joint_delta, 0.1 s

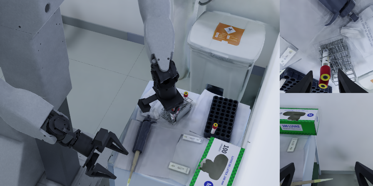R joints 31 -5 1 98 -6 0 -1, 413 -243 137, 93 0 -38, 0 -100 -1, 89. L joints 43 27 -88 -80 -43 22 68, 479 58 89, 12 15 -98, -74 68 2, 37. Torso joints -37. Base. Camera 724 -864 1248, -24 61 -75, 93 36 0

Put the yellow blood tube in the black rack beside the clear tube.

R500500500500500500500501 L499499500505500496498497 B500500500
